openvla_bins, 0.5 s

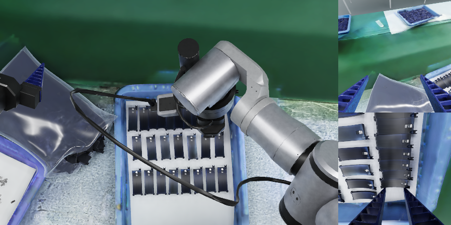R 89 7 1169, 0 25 97, -3 -97 25, 38. L -270 -95 943, 28 -63 73, 94 32 -9, 103. Camera 1156, 0 -25 -97

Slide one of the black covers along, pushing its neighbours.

120 127 119 128 128 128 91 128 128 128 128 128 128 255
